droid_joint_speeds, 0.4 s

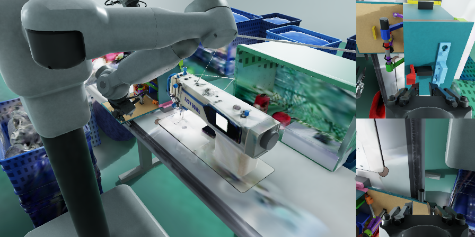R joints 26 73 -109 127 -102 25 -48, 257 84 77, 33 48 -81, -93 1 -37, 31. L joints -77 -34 126 -95 120 1 -52, 486 240 304, 14 -54 -83, 99 6 12, 22. Camera -124 -763 711, 50 65 -58, 80 -61 0

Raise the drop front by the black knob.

[-0.02, -0.09, -0.05, -0.05, -0.18, -0.10, 0.19, 0.65, -0.07, -0.02, 0.02, -0.09, 0.04, -0.12, 0.06, 0.76]
